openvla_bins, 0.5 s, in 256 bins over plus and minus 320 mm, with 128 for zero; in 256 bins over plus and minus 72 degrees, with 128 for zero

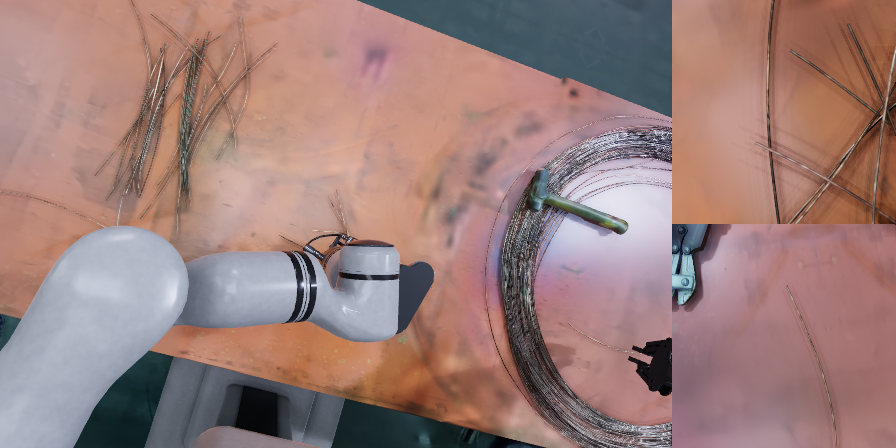R 526 229 706, -2 3 100, -37 93 -4, 13. L -17 63 703, -15 3 99, -52 85 -10, 12. Camera 709, 15 -3 -99

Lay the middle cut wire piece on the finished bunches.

128 128 128 128 128 128 54 128 128 128 128 128 128 0
